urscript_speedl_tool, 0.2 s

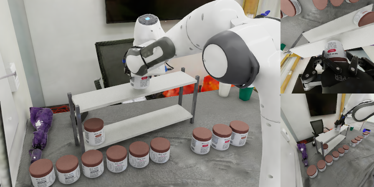R 3 481 1041, -6 87 50, -99 -1 -12, 86. Camera 843, 0 48 88, 100 0 0

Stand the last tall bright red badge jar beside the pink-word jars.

speedl(in_tool([-0.001, 0.000, -0.001, 0.00, 0.00, 0.00]), a=5)
rq_move(121)
